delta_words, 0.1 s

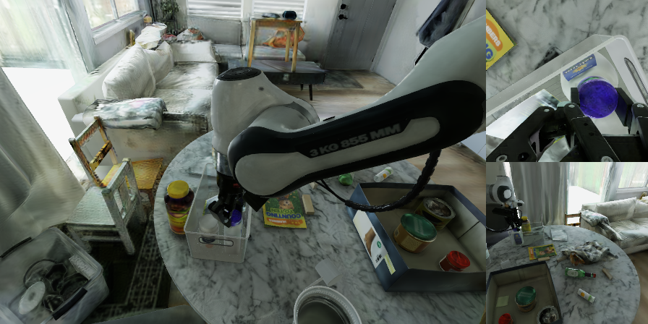R 1 462 362, 1 100 0, -61 0 -79, 40. Camera 595, 3 63 78, 100 -5 0

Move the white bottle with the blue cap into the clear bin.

R right 0 close 35
